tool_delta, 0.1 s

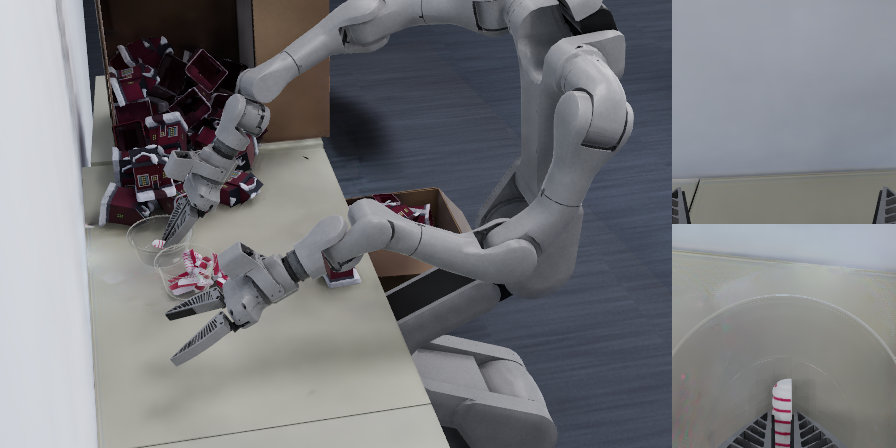R -367 1301 1874, -52 83 -20, -36 0 93, 10. L -287 1196 1426, -86 47 -19, -20 3 98, 119. Base. Camera 1333, 0 56 83, 100 0 0

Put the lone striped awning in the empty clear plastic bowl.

R500500500500500500497 L500500500500500500500 B500500500
